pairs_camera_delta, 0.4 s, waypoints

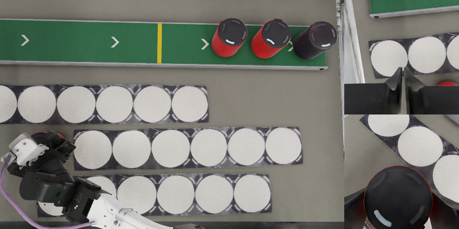R -346 81 787, -63 -61 48, 73 -68 10, 81. L -461 -50 721, 2 -55 83, 100 8 3, 5. Camera 878, 3 -10 -99

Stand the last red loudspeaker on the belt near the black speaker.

R: position x=+7 y=-5 z=-34 rotation rx=-0.3 ry=+0.6 rz=+0.4 grip=-21 | L: position x=+0 y=+0 z=+0 grip=-1
